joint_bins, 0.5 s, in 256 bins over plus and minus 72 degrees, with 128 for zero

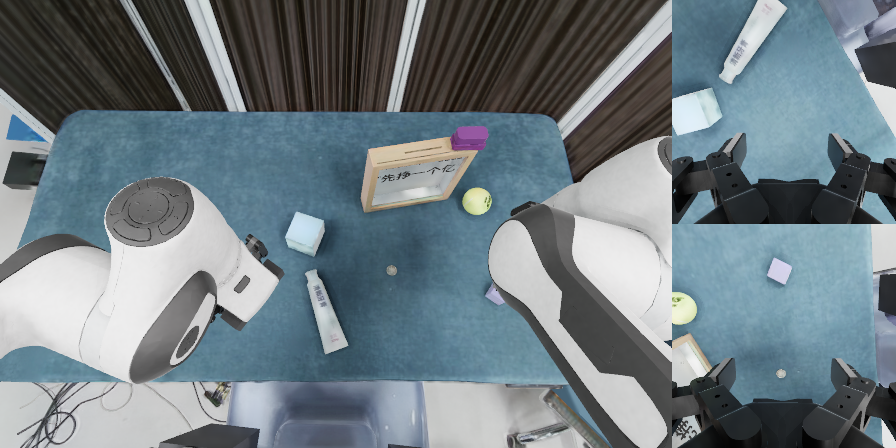R joints -1 -18 -4 -146 5 131 45, 433 -273 249, 5 7 -100, -99 13 -4, 85. L joints -12 -31 -3 -159 -1 130 60, 345 160 233, 3 1 -100, -87 49 -2, 72. Camera 222 -7 835, 39 3 -92, 10 -99 1

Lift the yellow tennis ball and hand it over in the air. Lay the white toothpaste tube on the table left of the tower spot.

124 172 127 166 146 136 128 255 117 166 122 138 131 156 156 216
